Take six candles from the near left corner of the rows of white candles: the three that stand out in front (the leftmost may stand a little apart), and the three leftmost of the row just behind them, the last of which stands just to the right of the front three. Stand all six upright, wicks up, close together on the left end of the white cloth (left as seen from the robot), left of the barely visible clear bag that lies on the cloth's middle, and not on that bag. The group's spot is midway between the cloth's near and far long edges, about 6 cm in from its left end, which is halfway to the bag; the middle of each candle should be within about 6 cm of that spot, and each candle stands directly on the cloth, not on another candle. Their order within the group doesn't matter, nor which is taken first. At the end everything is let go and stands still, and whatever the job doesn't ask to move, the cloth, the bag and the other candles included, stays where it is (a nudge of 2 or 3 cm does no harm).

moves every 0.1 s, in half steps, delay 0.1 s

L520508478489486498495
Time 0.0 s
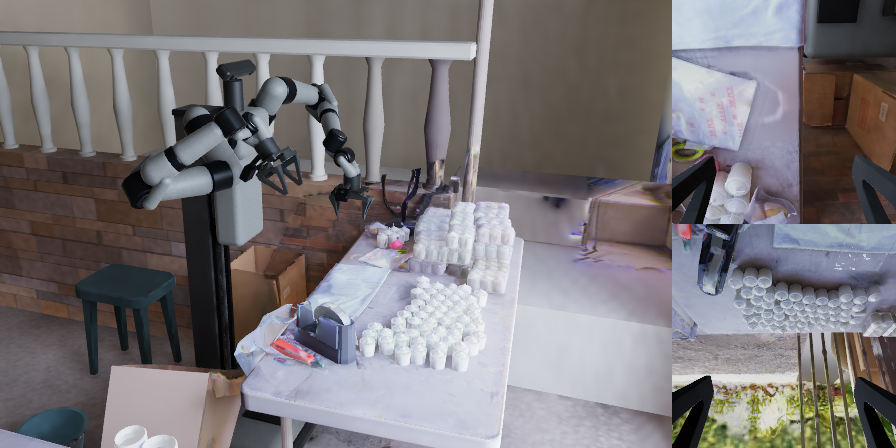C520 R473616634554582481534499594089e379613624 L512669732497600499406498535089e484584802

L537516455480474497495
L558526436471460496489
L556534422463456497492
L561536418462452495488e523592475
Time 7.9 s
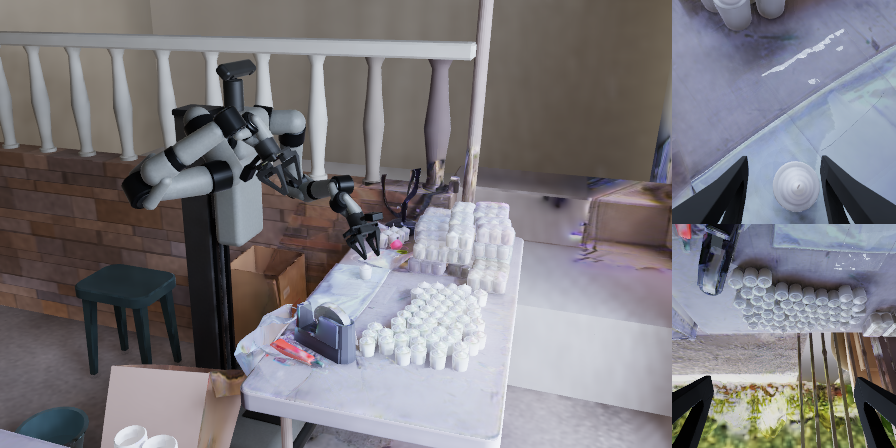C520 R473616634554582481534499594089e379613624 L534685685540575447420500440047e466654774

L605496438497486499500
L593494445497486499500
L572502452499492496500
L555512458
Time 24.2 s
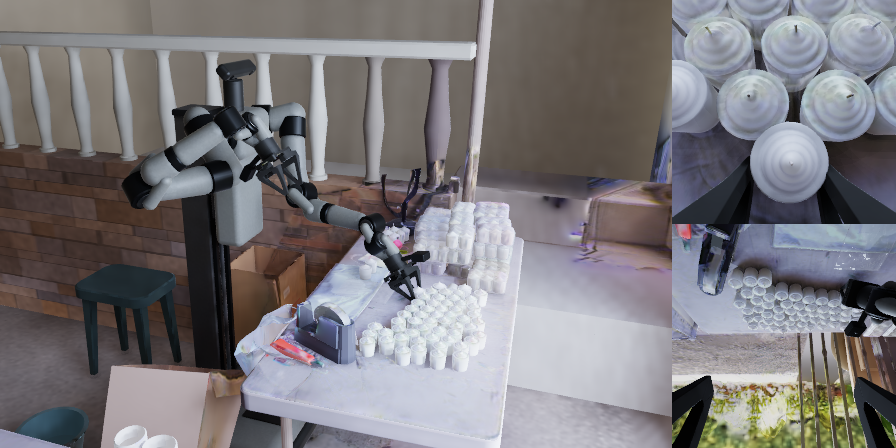C520 R473616634554582481534499594089e379613624 L560704653553576462442500418034e473647722

L499496498498500501494
L497498499500500500494
L503498501502500499494
L499500498502500499504
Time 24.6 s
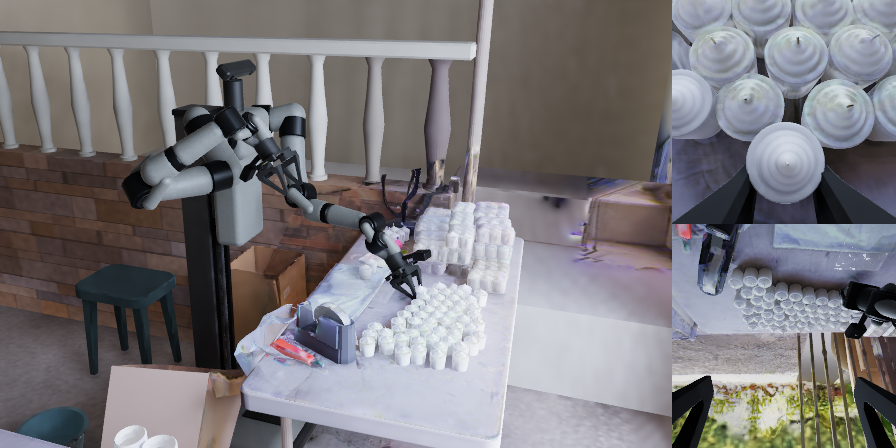C520 R473616634554582481534499594089e379613624 L560703653553576461443498418034e472646721

hold
hold
hold
L485478512
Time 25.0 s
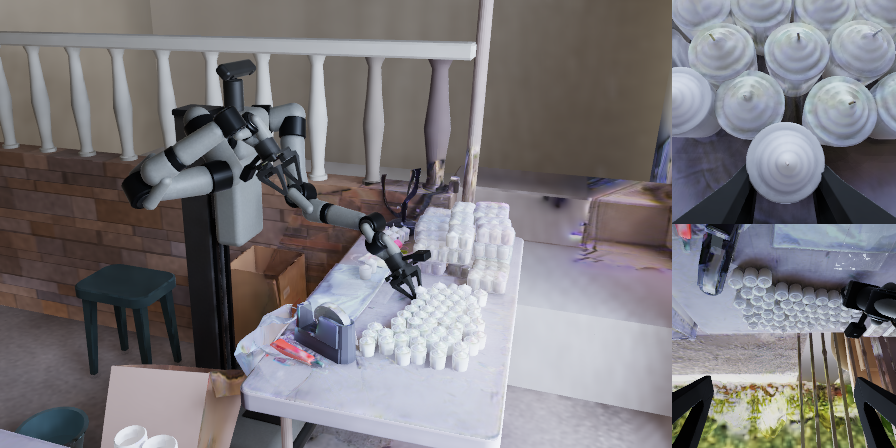C520 R473616634554582481534499594089e379613624 L560704653553576462442499418034e471647722

L472454521
L451434541500508500500
L437434561501516502500
L418456583501524502500
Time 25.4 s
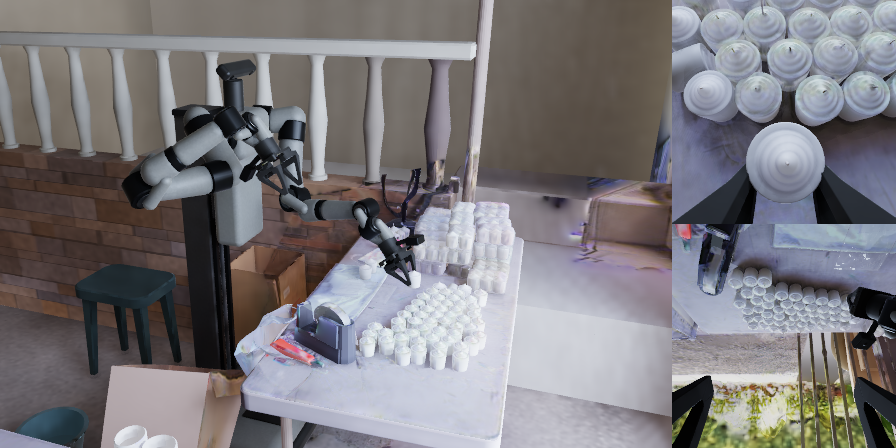C520 R473616634554582481534499594089e379613624 L554691658553575460440499420034e466652728

L404476593503526503500
L394502601505526502500
L392512599503526503500
L389518598503526503500
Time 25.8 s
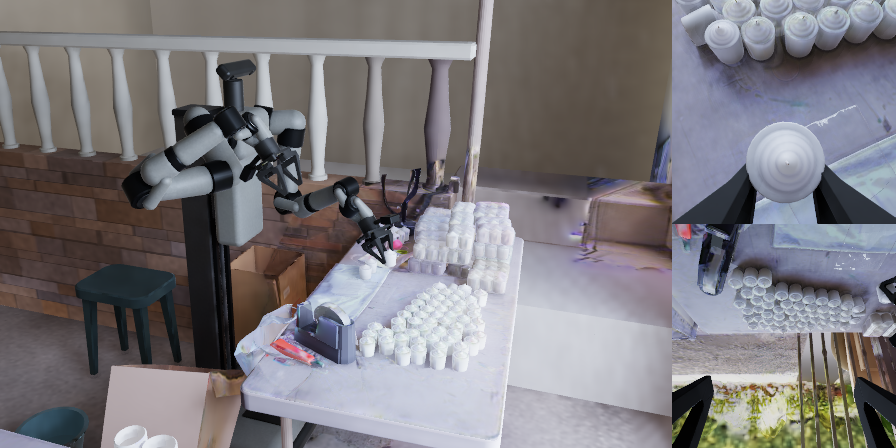C520 R473616634554582481534499594089e379613624 L535684677545574450426499433034e458660755

L387516599503528503500
L401524585503526503500
L421534574504522500500
L461554551506510498500
